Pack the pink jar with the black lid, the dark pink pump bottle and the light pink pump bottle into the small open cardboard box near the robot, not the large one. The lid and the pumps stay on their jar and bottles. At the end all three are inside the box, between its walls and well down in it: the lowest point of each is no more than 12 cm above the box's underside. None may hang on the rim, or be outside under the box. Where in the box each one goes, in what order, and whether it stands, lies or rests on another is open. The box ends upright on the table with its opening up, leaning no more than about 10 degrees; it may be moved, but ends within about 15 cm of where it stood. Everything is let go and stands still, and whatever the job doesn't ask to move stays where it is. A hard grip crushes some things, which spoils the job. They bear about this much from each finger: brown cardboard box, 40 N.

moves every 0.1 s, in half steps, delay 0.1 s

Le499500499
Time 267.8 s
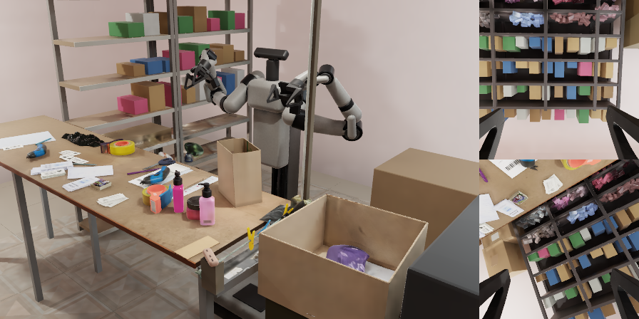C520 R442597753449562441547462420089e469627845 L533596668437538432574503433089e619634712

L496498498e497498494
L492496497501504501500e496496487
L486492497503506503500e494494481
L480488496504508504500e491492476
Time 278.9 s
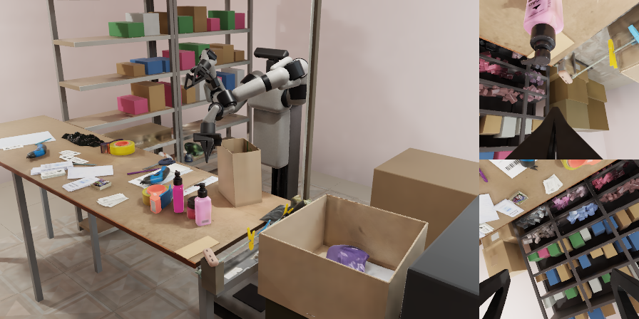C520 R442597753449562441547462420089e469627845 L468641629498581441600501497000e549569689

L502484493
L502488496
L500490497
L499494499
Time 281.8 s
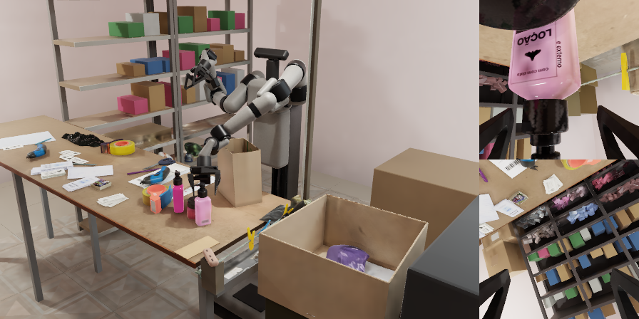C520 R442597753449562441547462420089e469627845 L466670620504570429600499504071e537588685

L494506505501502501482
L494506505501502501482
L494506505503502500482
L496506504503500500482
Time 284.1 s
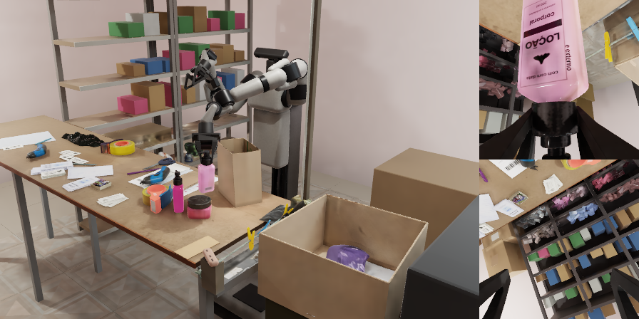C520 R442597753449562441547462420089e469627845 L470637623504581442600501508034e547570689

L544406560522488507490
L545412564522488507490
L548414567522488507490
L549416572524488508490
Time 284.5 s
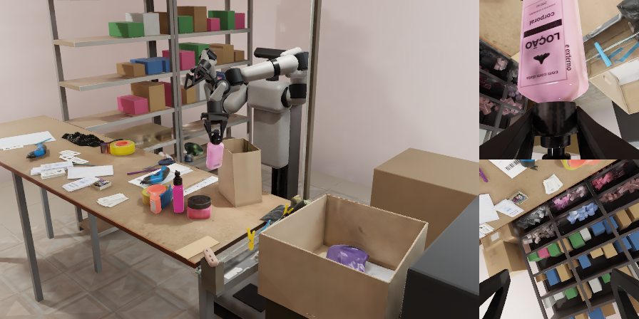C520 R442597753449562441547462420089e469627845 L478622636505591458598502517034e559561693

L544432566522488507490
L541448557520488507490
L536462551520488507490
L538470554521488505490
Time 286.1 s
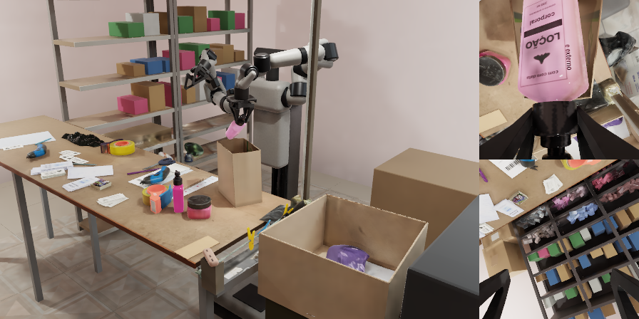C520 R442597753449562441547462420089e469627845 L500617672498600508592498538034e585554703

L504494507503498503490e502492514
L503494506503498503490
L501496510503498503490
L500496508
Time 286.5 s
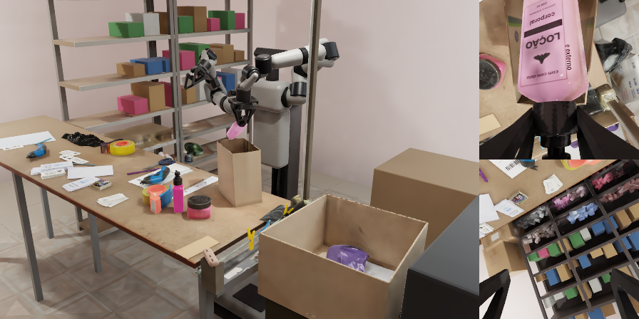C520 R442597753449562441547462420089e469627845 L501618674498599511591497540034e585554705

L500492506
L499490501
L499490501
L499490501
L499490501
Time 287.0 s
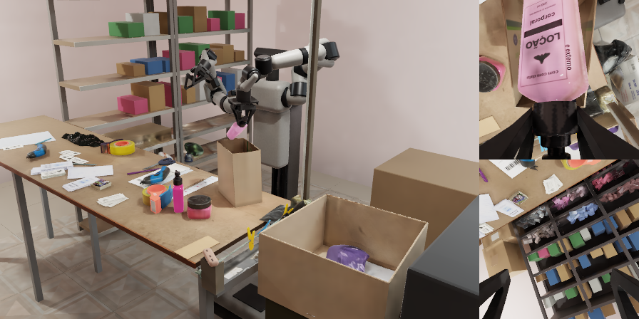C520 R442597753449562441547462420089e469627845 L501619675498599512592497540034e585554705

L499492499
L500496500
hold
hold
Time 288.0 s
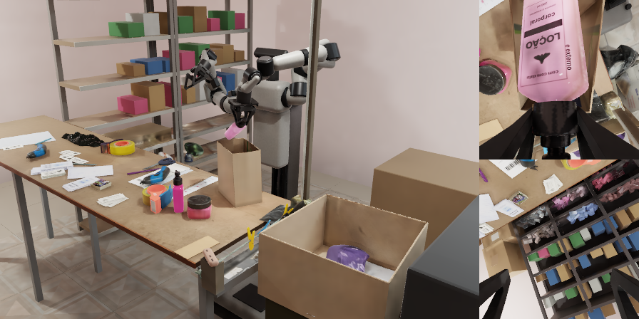C520 R442597753449562441547462420089e469627845 L500622675492599514591501541034e586555704

L504576502
L501574501
L500576503
L503576503
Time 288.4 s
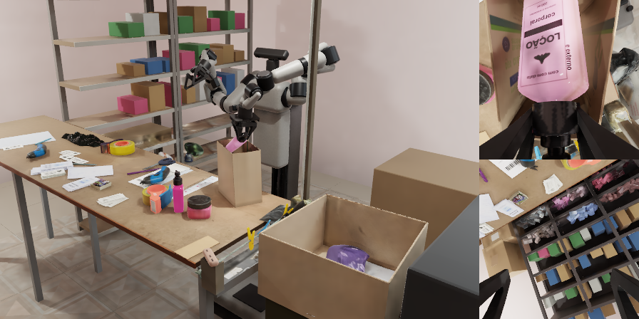C520 R442597753449562441547462420089e469627845 L501636674492598516591501541034e585557700

L503578503
L503580503
L503578503
L503576503
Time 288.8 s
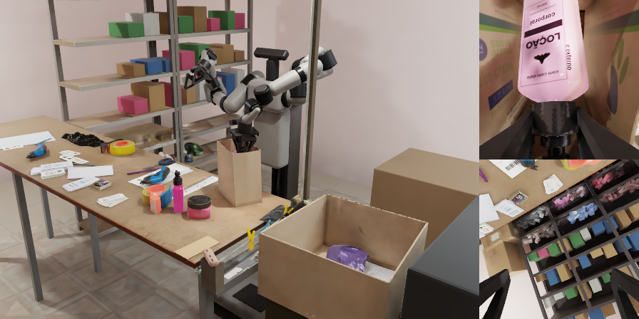C520 R442597753449562441547462420089e469627845 L501651675493598516591500541034e581561696

L501578501
L504578502
L506578500
L506580503
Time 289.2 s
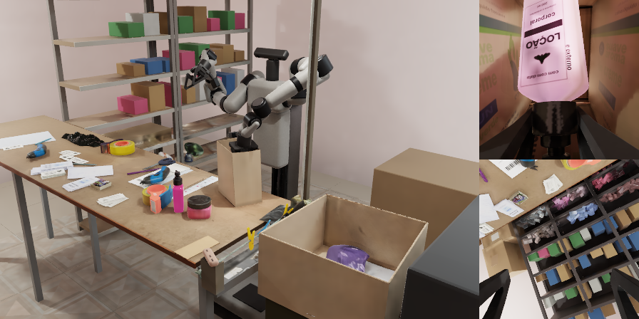C520 R442597753449562441547462420089e469627845 L500665675492598516591501540034e576566691

L504558504
L504548502
L503548497
L503552494492500497490
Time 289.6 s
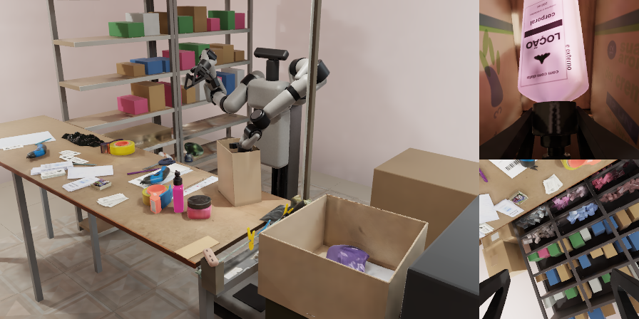C520 R442597753449562441547462420089e469627845 L501676675493598517591500541034e572570687

L509550498488500492490
L504534499492502494490
L506534503495502494490
L507538507493502493490
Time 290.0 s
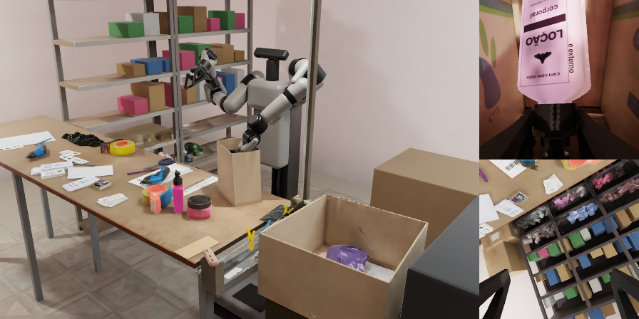C520 R442597753449562441547462420089e469627845 L500681672494599509591502541034e569572686

L511540509493502493490
L512538510496502493490
L512534513499502493490
L512532513499502493490
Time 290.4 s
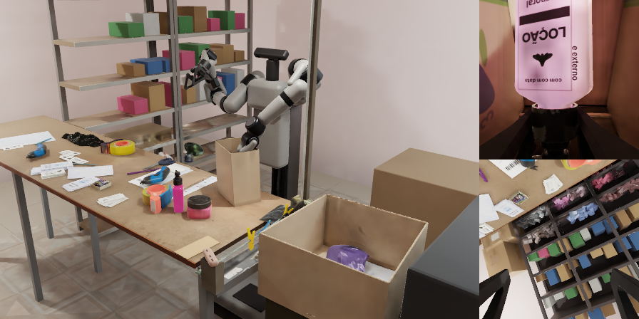C520 R442597753449562441547462420089e469627845 L500684671496600503591503542034e566573685

L512534513499504493490
L512534513498504491490
L511528515500502494516
L511520515502502496516
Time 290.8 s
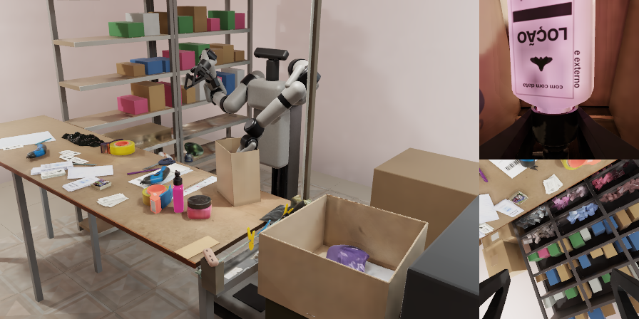C520 R442597753449562441547462420089e469627845 L501687671498600500591502542035e564575684

L511514512502502496512
L505508506
L506508503
L506508503
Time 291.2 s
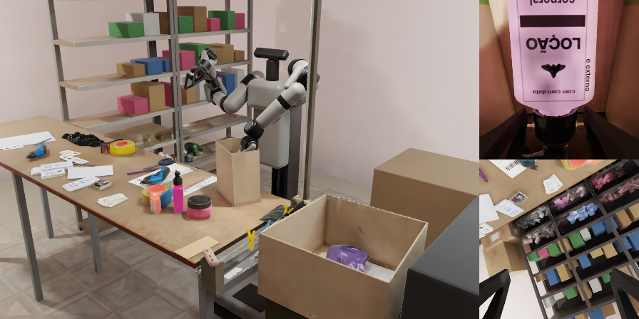C520 R442597753449562441547462420089e469627845 L501689672499600500591501541048e563575684

L506506503
L506506503
L503502503
L501502501
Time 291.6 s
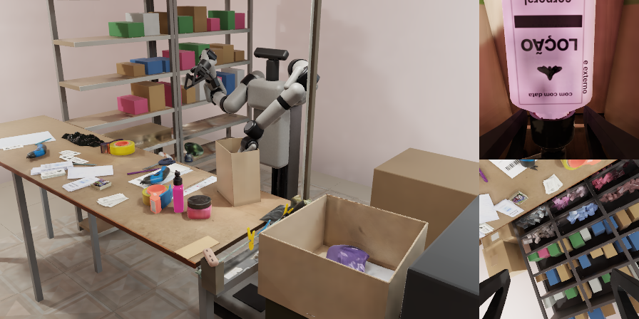C520 R442597753449562441547462420089e469627845 L502689673500600500591500541048e563575684

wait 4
L500476500
L500452500
L499416499
L499396493
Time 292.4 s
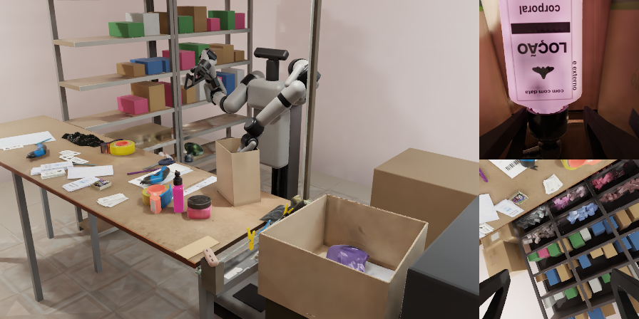C520 R442597753449562441547462420089e469627845 L503685674502600500592498540048e565572686

L494384497
L492382497
L496382498
L496384498
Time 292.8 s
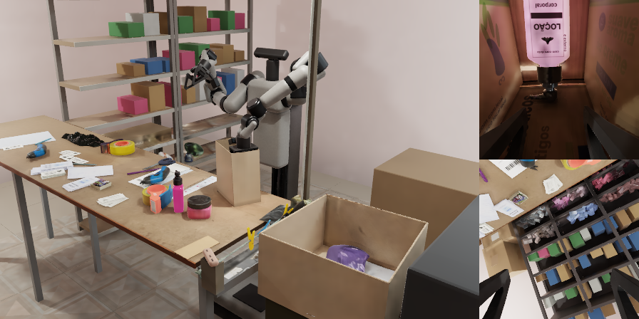C520 R442597753449562441547462420089e469627845 L503664673502600500591498541048e573562693

L496384501
L496384501
L475400493494512505525
L453416484490522507525
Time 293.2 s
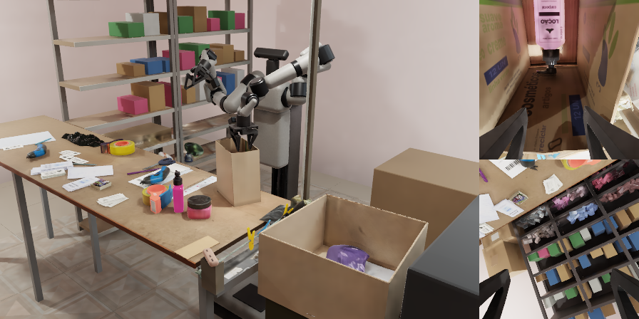C520 R442597753449562441547462420089e469627845 L502642673501600500592499540054e579556700

L440452476485528508513
L433478477484532506500
L458496490491520505500
L455500489491520505500
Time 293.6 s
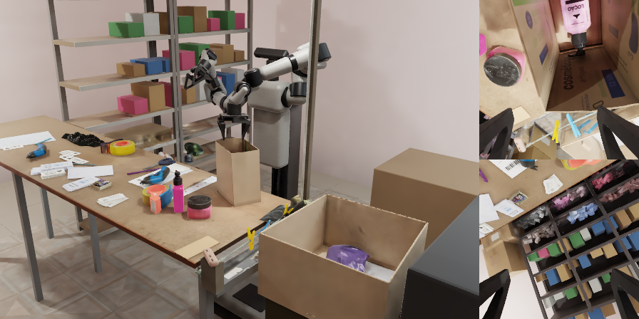C520 R442597753449562441547462420089e469627845 L491633668496599490597506522073e575555700

L439492480487530509500
L451492488493522507500
L454494491491520505500
L440494482487528506500
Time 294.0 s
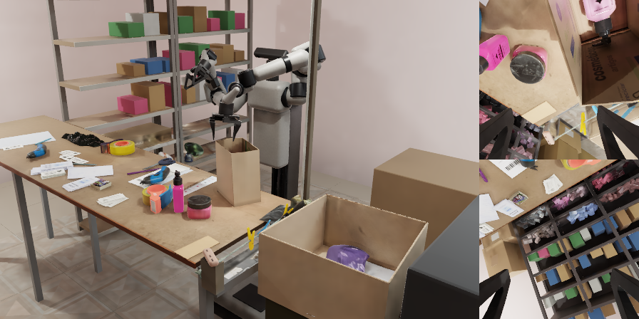C520 R442597753449562441547462420089e469627845 L482632665490598484599511507073e570556698

L454494488491520505500
L452496492491522505500
L437494484485530508500
L430496480485534511500
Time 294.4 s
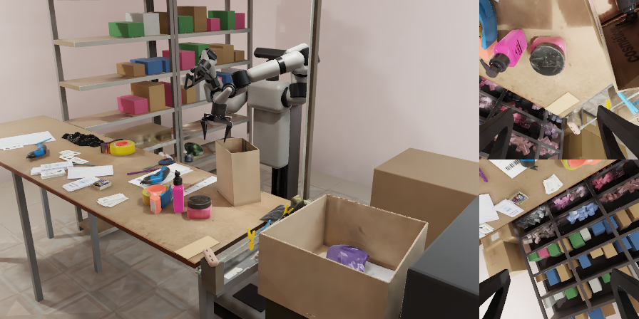C520 R442597753449562441547462420089e469627845 L474632662485597479599513492073e565557696

L435504488485536508500
L444510486485532508500
L445512487485532508500
L451516491485534508500
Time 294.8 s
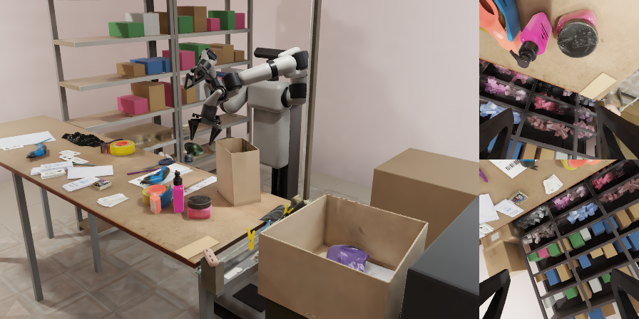C520 R442597753449562441547462420089e469627845 L460632656472592471592517464073e556561693

L457520491485534508500
L464524493487534506500
L465526494487534506500
L470530497485534508500
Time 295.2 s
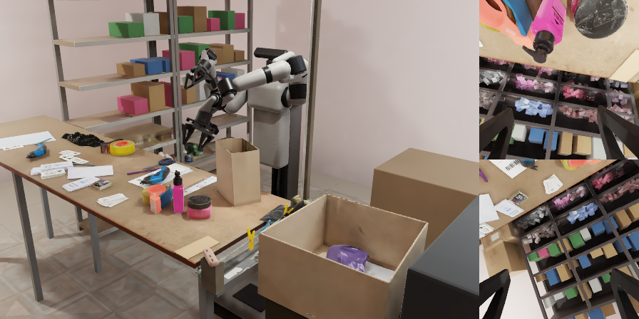C520 R442597753449562441547462420089e469627845 L452636653460586469579515441073e551565691

L475534499485534508500
L479536498485532508500
L485544498487532506500
L486544497485532508500
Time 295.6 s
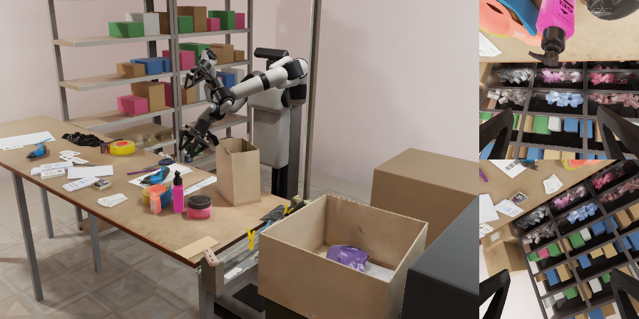C520 R442597753449562441547462420089e469627845 L446643653448580471561511422073e548569689

L489542497485530508500
L494528500493518504500
L497522500494514503500
L494520500491516505500
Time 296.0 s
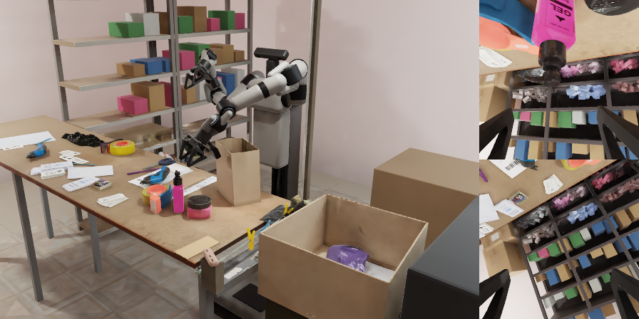C520 R442597753449562441547462420089e469627845 L445651652440576474546506411073e547574687

L497524500494516505500
L501522501497510503500
L499512499497508503500
L497508500497508503500
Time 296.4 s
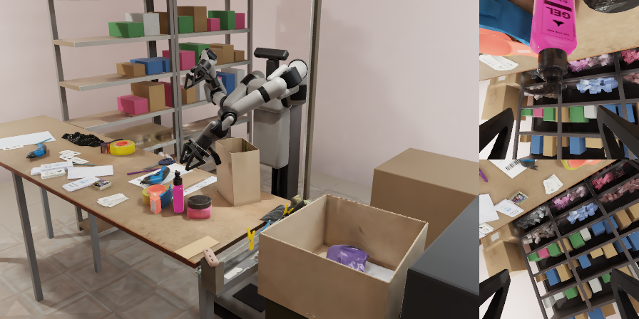C520 R442597753449562441547462420089e469627845 L444655652436573476538503407073e547576686

L497512500497508503500
L500514500496508501500
L500510500499506501500
L500508500499506501500
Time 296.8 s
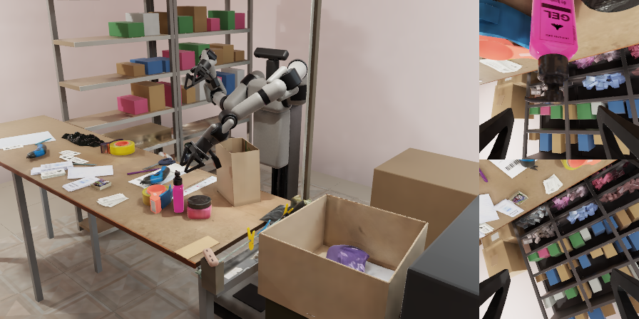C520 R442597753449562441547462420089e469627845 L444657652434572478532501405073e546577685

L499504499
hold
hold
hold
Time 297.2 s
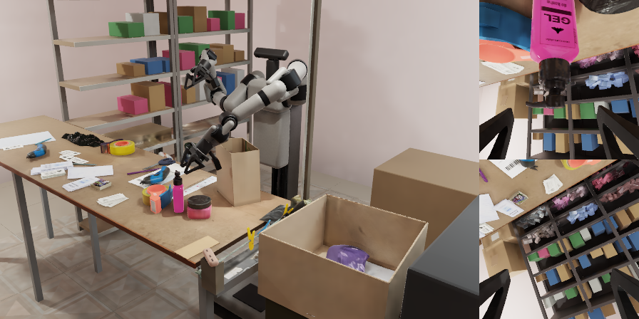C520 R442597753449562441547462420089e469627845 L444658652433571479530500405073e546578685

hold
L494516497
L489536497
L484548501
L481546503
L482536501
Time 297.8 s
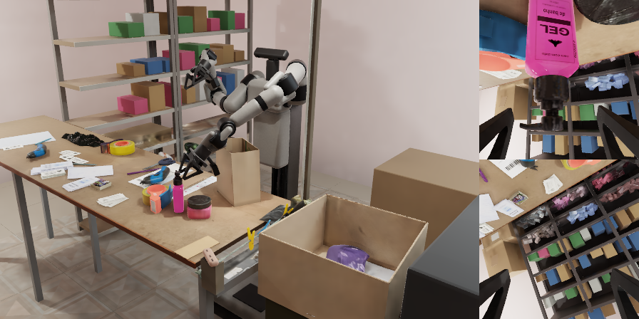C520 R442597753449562441547462420089e469627845 L442665651433571478531500405073e543583685

L483532499
L483524499
L482518501
L487510501501500501491
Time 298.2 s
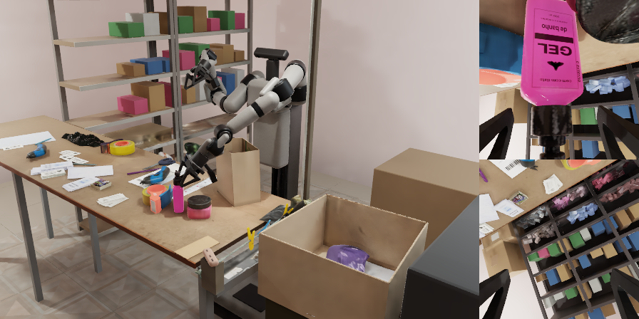C520 R442597753449562441547462420089e469627845 L439671650434572478530500405073e539588684

L494502503501500501491
L497498500500500500482
L497496500499500501482
L497496500500500500482
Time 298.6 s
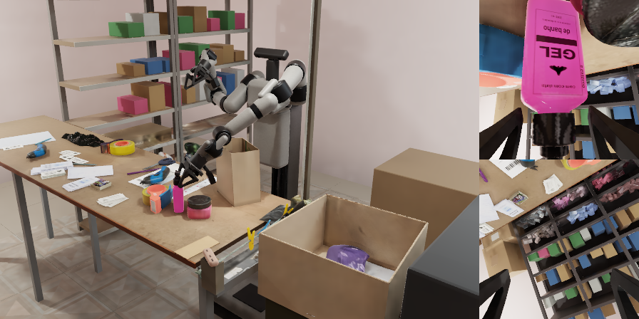C520 R442597753449562441547462420089e469627845 L438672650433571479530500405052e538589685

L500498500500500500482
L500498500500500500482
L500498500500500500482
L500500500500500500482
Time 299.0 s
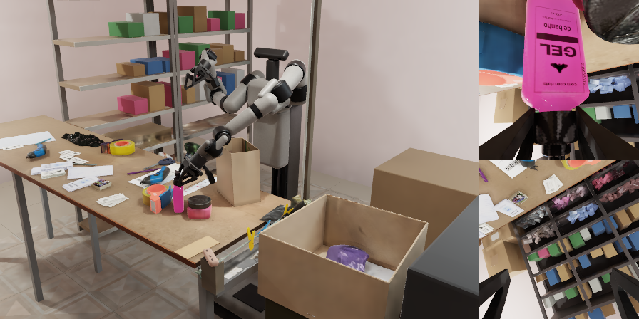C520 R442597753449562441547462420089e469627845 L438672650433571478530500405034e537589685

L500500500500500500491
L500500500500500500491
L499474499503494500491
L497448497506490497490
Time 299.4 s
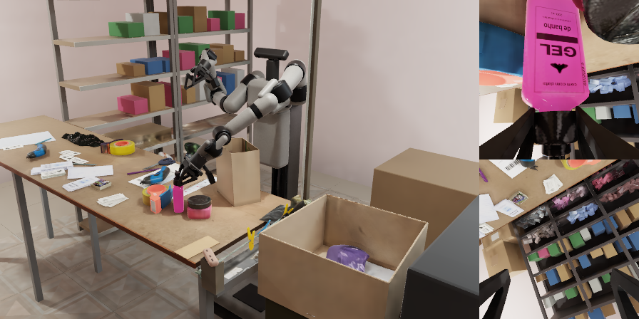C520 R442597753449562441547462420089e469627845 L438672651433571479531500405034e538588685

L489408497509484498490
L485378489507480499490
L489370488509478498490
L490376492509478495490
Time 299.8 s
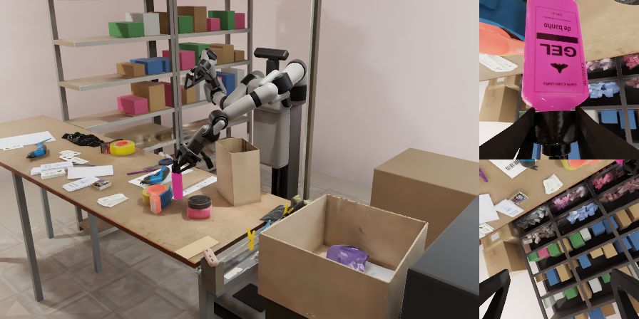C520 R442597753449562441547462420089e469627845 L437656651438575477541507409034e538580687

L500380494512476495490
L509378495513472494490
L522390504516468494490
L531400504516466494490
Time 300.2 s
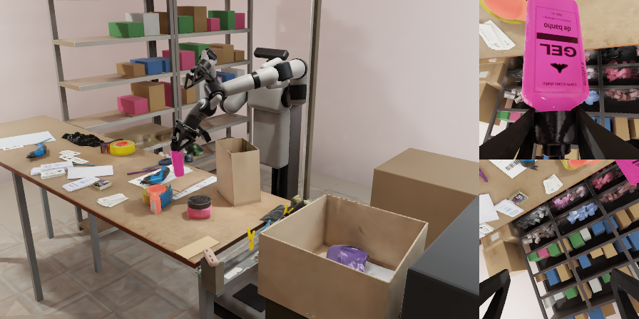C520 R442597753449562441547462420089e469627845 L438634652447581475558514420034e539570692

L545418508516468491490
L547430514516468491490
L556440514517466492490
L560452518517468492490
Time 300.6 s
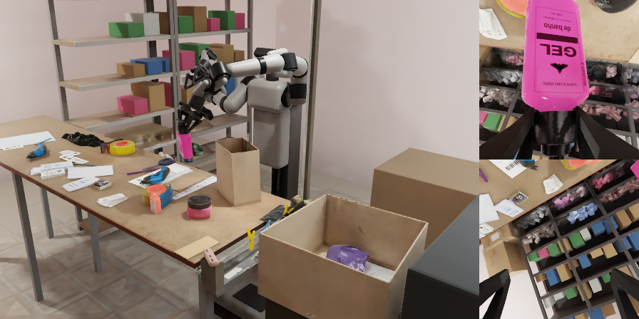C520 R442597753449562441547462420089e469627845 L446619654458588476576519438034e545562696

L564462517516468491490
L565464512516464494490
L566472516517466492490
L564478517517466492490
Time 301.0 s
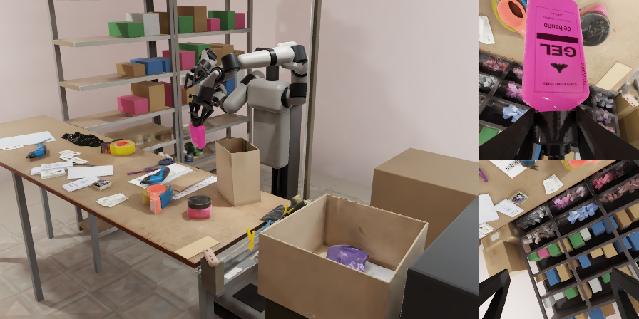C520 R442597753449562441547462420089e469627845 L459614659470593480589520460034e554556699

L564482517517466492490
L564486520517466492490
L566490519517466492490
L564494520517466492490
